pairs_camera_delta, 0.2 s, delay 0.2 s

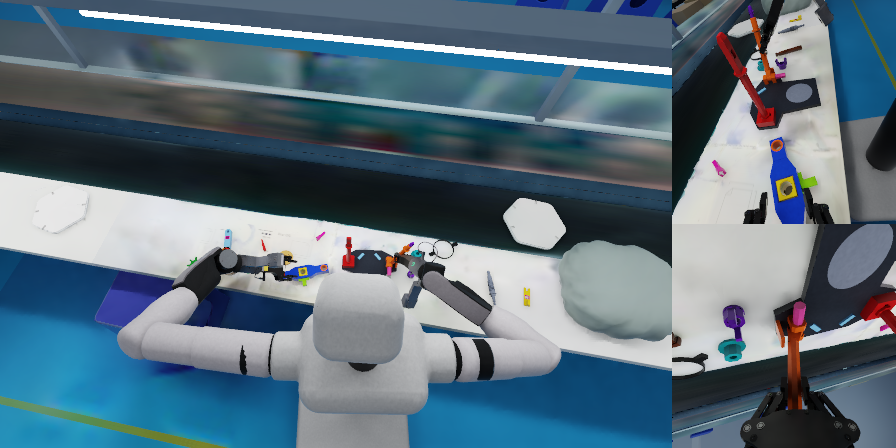R 231 112 1280, -18 -18 97, -96 -17 -21, 16. L -153 160 1275, 74 17 65, 0 97 -25, 46. Camera 1297, -2 -47 -88

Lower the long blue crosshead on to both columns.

R: position x=+0 y=+0 z=+0 grip=-16 | L: position x=-60 y=+22 z=+36 rotation rx=-11.9 ry=-0.4 rz=-10.1 grip=+1
